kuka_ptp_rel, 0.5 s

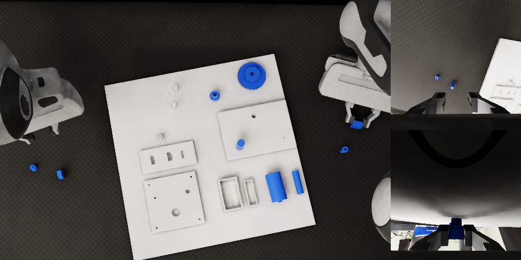R joints -14 67 8 -63 0 72 53, 539 -314 21, -81 23 -53, -27 -96 -1, 20. L joints 13 19 -2 -124 -5 125 40, 488 332 124, -30 -15 -94, 34 -94 4, 34. Camera 276 35 1121, 21 0 -98, 0 -100 0

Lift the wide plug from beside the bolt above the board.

R: PTP_REL {A1 -0.16, A2 -0.75, A3 0.09, A4 -0.99, A5 0.10, A6 0.40, A7 0.01}
R: GRIP(43.7)
L: PTP_REL {A1 -2.41, A2 9.45, A3 -1.41, A4 14.27, A5 -2.79, A6 -13.08, A7 -5.52}
L: GRIP(40.9)
